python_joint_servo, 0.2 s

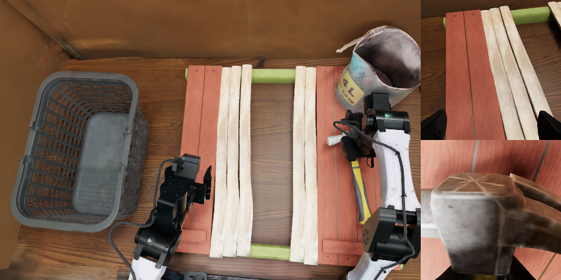R joints -5 121 105 -80 -5 -17, 390 -268 113, -7 8 -99, 18 -98 -9, 25. L joints -17 58 50 -29 -4 -3, 316 166 246, 79 -16 -59, -20 -98 -1, 70. Camera 156 7 1128, 26 13 -96, 4 -99 -13
right.servo_j([-0.085, 2.105, 1.827, -1.393, -0.089, -0.302])
right.gripper.move(0.025)
left.servo_j([-0.289, 1.009, 0.878, -0.503, -0.078, -0.058])
left.gripper.move(0.070)

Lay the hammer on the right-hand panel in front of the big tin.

right.servo_j([-0.091, 2.136, 1.770, -1.363, -0.049, -0.321])
right.gripper.move(0.000)
